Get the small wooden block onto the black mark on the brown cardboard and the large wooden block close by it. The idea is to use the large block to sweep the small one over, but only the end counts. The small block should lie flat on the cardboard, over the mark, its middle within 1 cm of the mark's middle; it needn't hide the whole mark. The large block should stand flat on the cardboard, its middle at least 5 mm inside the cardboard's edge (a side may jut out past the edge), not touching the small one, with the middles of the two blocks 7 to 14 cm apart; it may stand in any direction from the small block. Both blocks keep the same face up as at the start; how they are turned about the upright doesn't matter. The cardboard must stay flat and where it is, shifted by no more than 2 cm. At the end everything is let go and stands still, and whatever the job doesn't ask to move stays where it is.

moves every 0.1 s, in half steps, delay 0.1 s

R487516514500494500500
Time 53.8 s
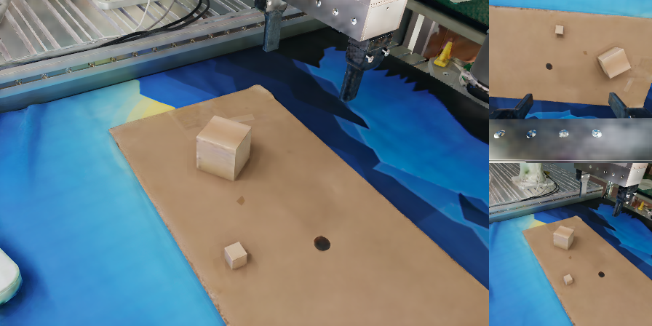C542 R521553350501600499558498419107

R474534527500486500500
R453562552500472500500
R441578563501464502500
R433590574501454502500
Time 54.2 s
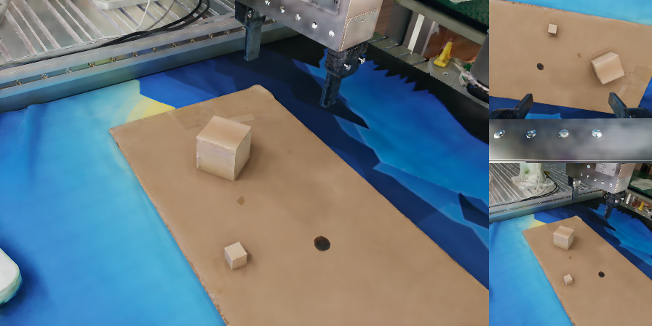C542 R515560356501600499567498426107

R432592572501450502500
R442592565503452501500
R448592557503456501500
R466574538502466499500
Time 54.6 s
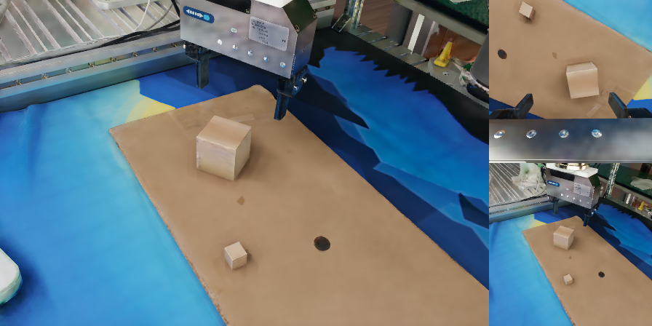C542 R504576368500600500586500449107

R477558526500474500500
R491528509500488500500
R497514504
hold
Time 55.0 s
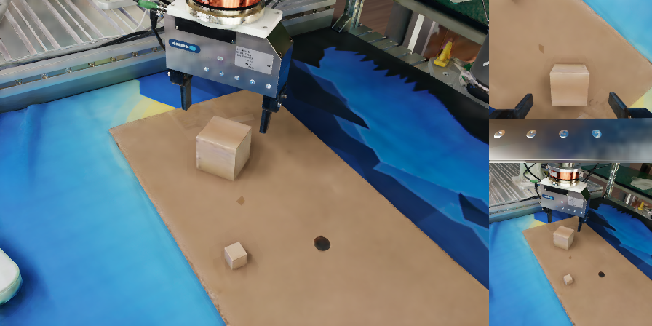C542 R500585372500600500592500462107

hold
hold
R500520500500500500487
R500540500500500500487
R502554499500500500492
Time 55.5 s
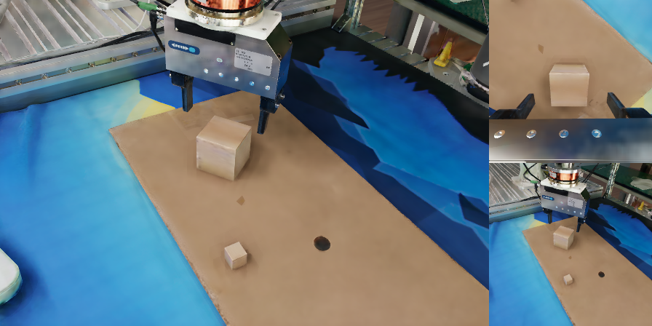C542 R500587372500600500592500462099

R502552499
R502538499
R502528499
R500514500
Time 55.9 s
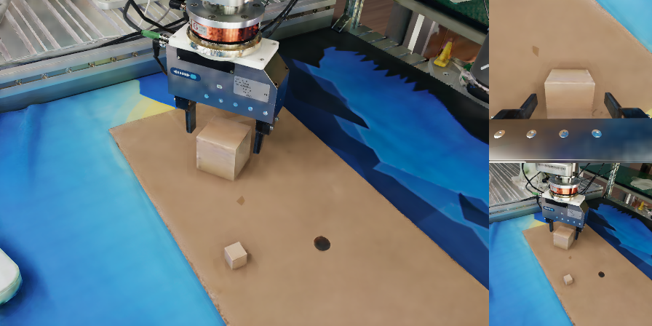C542 R500595372500600500592500462095

R502508499
hold
hold
hold
R500500500500500500460
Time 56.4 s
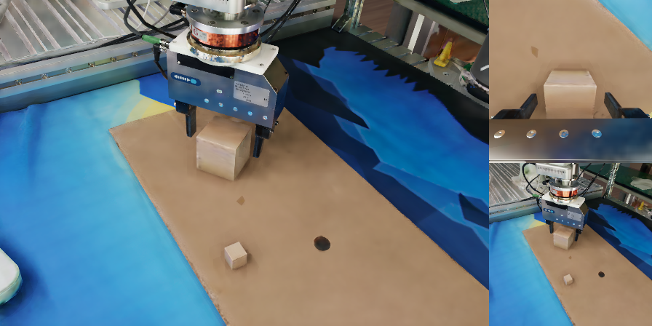C542 R500597372500600500592500462095

R500500500500500500460
R500500500500500500460
R500500500500500500460
R500500500500500500460
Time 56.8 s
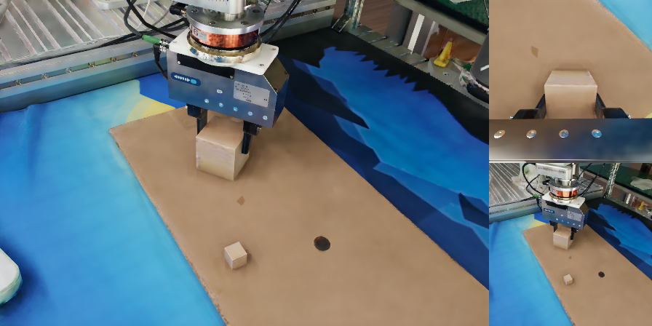C542 R500597372500600500592500462060

R500500500500500500460
R500500500500500500460
R504478498
R508454494
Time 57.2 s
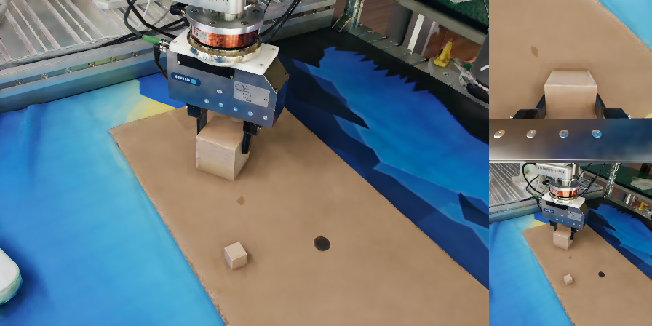C542 R501597372500600500592500462060

R542450469
R570462445
R589494433
R583512438
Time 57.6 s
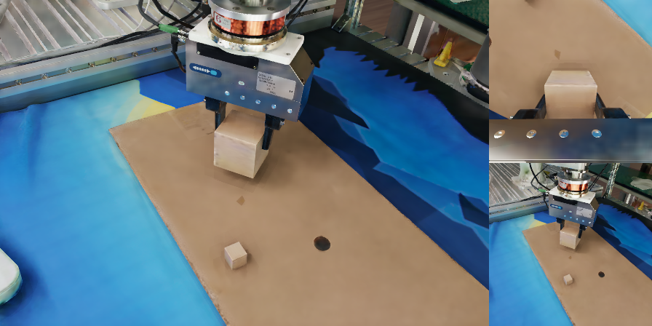C542 R509590366500600500592500462060

R552530461
R526534482
R504528498
R502522499
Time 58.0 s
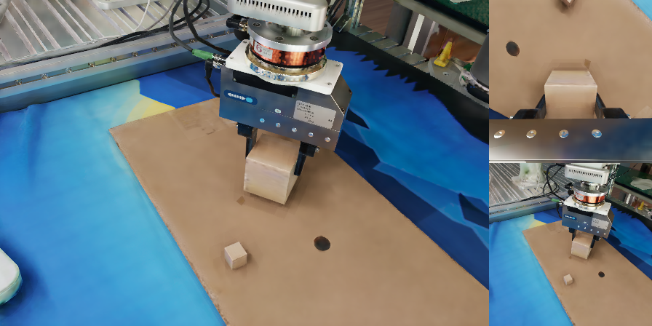C542 R518595359500600500592500462060

R500510500
R500506500
hold
hold
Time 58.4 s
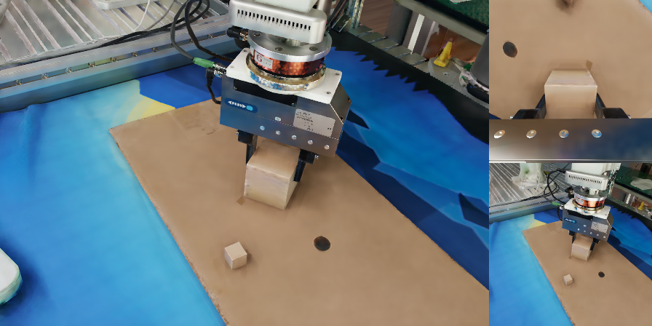C542 R518597359500600500592500462060

hold
R500500500500500500527
R500500500500500500527
R500500500500500500523
R500500500500500500506
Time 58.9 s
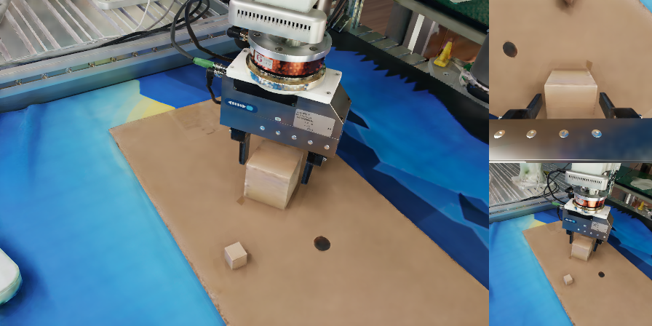C542 R518597359500600500592500462083

hold
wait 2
R500472500500508500500
R500442500500516500500
R491426478500532500500
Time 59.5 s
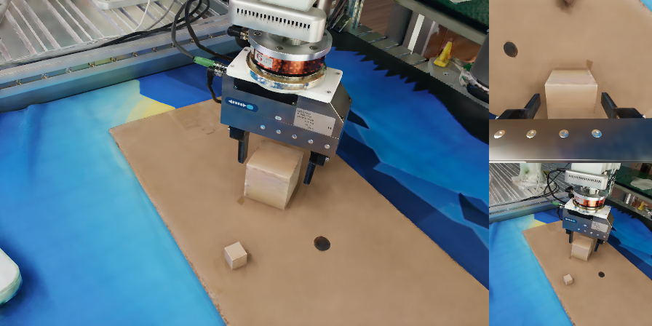C542 R518595359500600500591500459086

R481432456500542500500
R462466411500554500500
R454496387500558500500
R451534377500556500500
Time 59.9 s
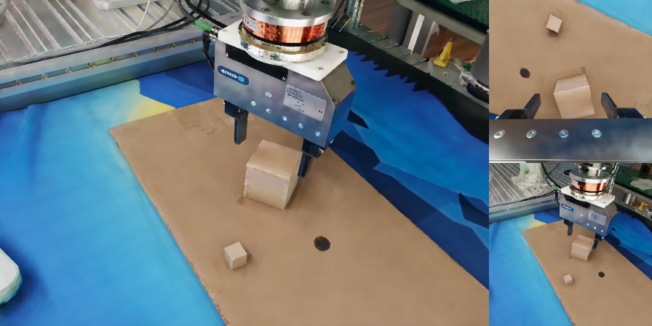C542 R514585349500600500577500436086

R455552388500552500500
R467554420500538500500
R474542442501530502500
R488520473500514500500
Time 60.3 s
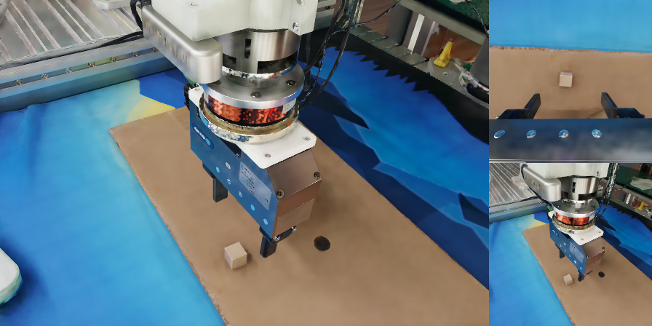C542 R507593331501600500555500416086

R493506486498506501500
hold
hold
R498496501
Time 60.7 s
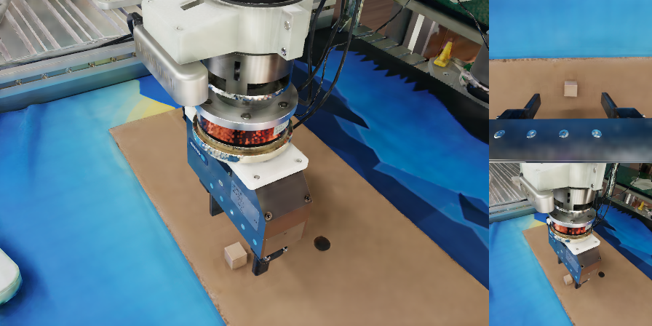C542 R506595328500600500551500414086

R498496501
hold
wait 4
R500524500500500500462
R500548500500500500463
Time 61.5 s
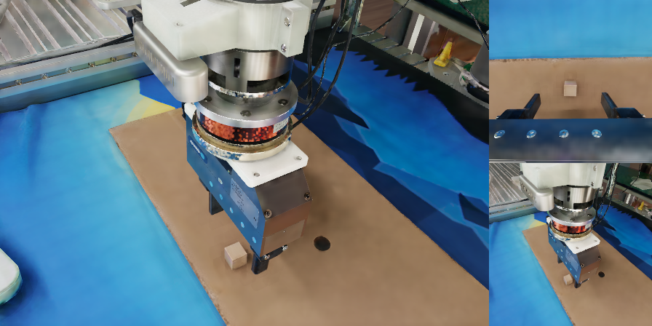C542 R505595328500600500551500414080

R502556499502500499475
R503546501502500499494
R502526499
R501514502
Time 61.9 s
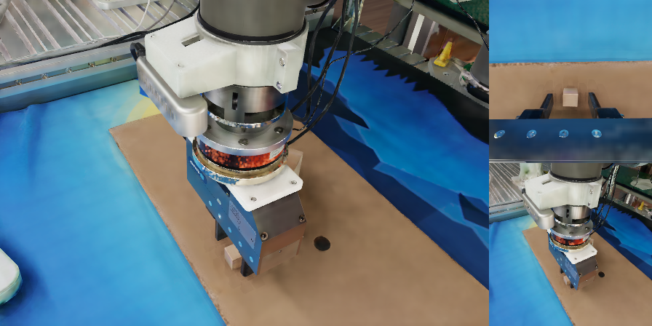C542 R505602328500600500551500414049

R500506500
R500504500
R500504500
R500504500
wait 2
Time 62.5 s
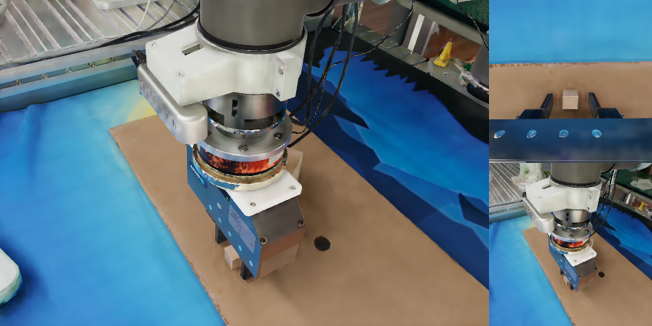C542 R505604328500600500551500414049

hold
hold
R502500499500500500460
R502500499500500500460
R500500500500500500465
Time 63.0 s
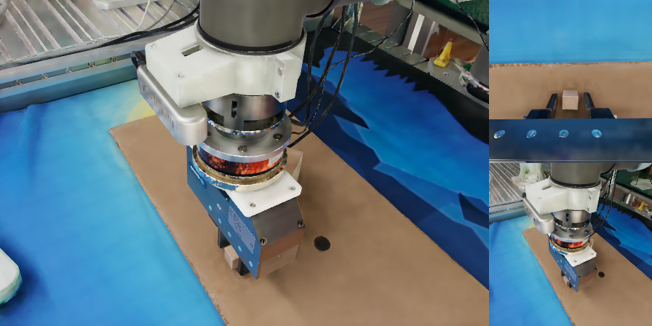C542 R505604328500600500551500414028

R501500502500500500482
R501500502500500500482
R501500502500500500482
R505482502
R509464504
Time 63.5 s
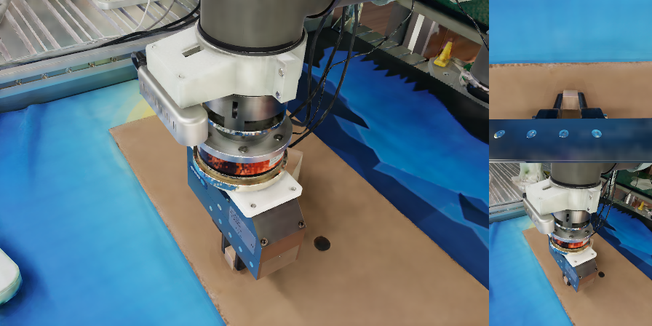C542 R506604328500600500551500414020

R543460513
R574468520
R610486528
R618492530
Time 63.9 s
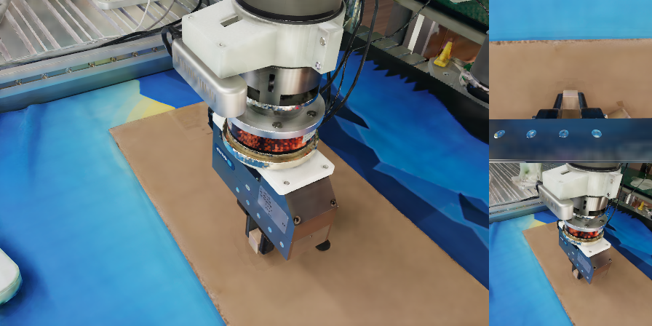C542 R515598331500600500551500414020

R601508528
R577516521
R539526509
R520524503
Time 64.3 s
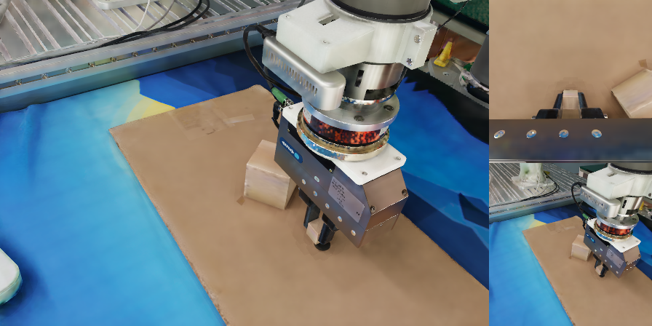C542 R531600336500600500551500414020

R504520500
R503518501
R502510499
R500506500
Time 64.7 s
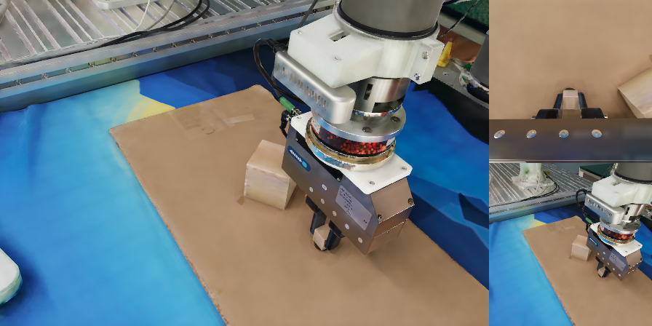C542 R533603336500600500551500414020

hold
hold
R500502500500500500531
R500500500500500500531
R500500500500500500525
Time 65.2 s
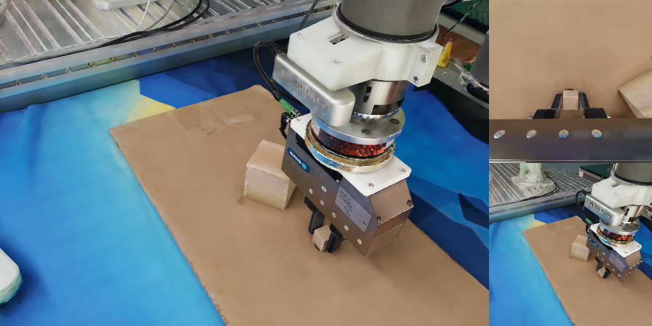C542 R533604336500600500551500414034

R500500500500500500507
hold
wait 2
R500472500
R500442500
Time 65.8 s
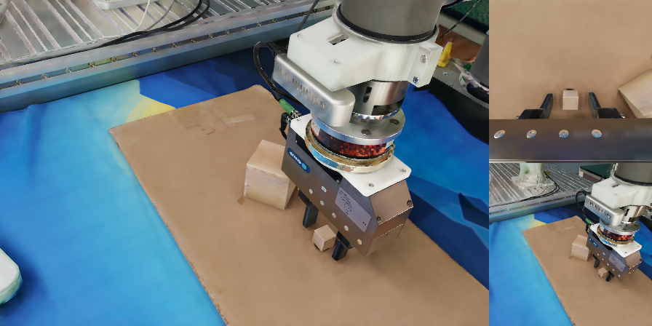C542 R533604336500600500551500414049

R499396498
R499372498
R497380499
R497404499
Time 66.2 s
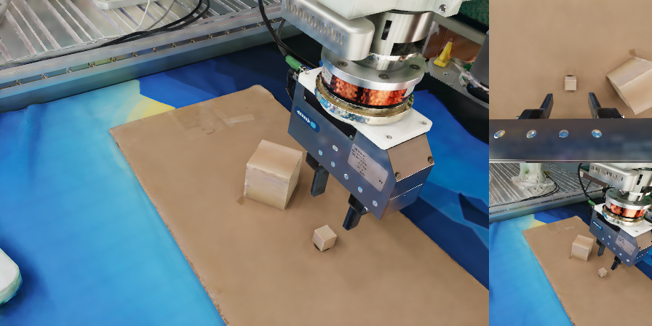C542 R533587336500600500551500414049

R499450498
R499474498
hold
hold
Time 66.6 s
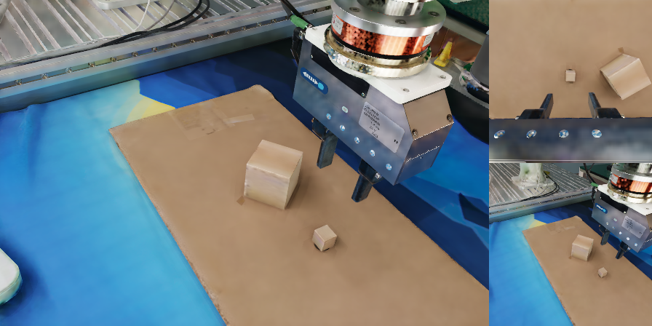C542 R533578336500600500551500414049

hold
hold
hold
hold
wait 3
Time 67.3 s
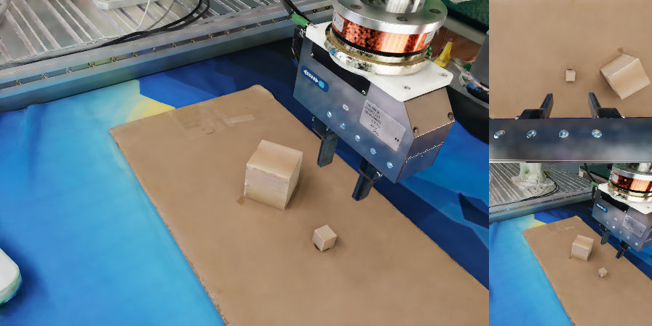C542 R533577336500600500551500414049

hold
hold
hold
hold
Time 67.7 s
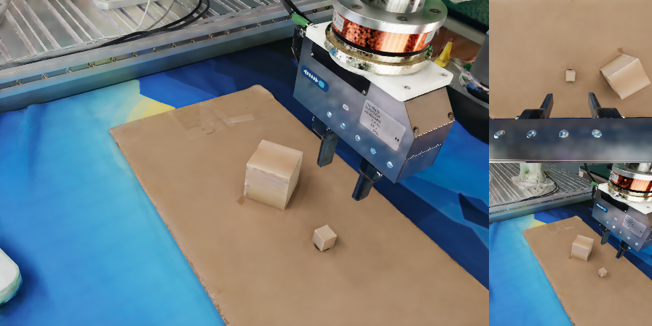C542 R533577336500600500551500414049

hold
hold
hold
hold
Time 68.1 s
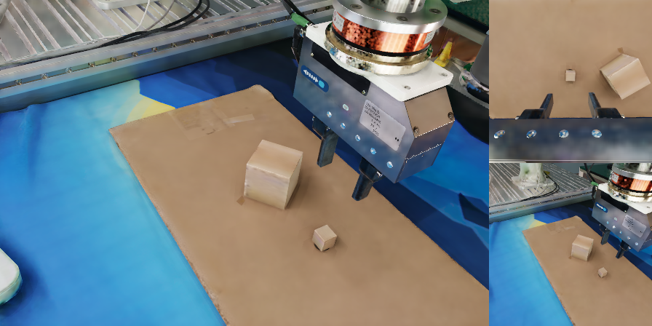C542 R533577336500600500551500414049

done
